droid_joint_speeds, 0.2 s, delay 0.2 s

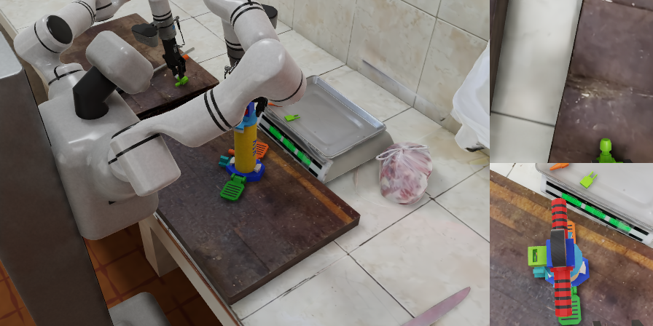R joints 93 49 -122 -95 -68 -96 225, 315 -97 327, 22 13 -97, 50 -87 0, 31. L joints -52 -68 109 23 102 82 9, 422 463 82, 13 -5 -99, -22 97 -8, 26. Camera -221 -833 1010, 42 60 -68, 82 -58 0

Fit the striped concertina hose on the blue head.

[0.00, 0.00, 0.00, 0.00, 0.00, 0.00, 0.00, 0.49, 0.04, -0.08, -0.06, -0.04, 0.07, -0.07, 0.03, 0.58]
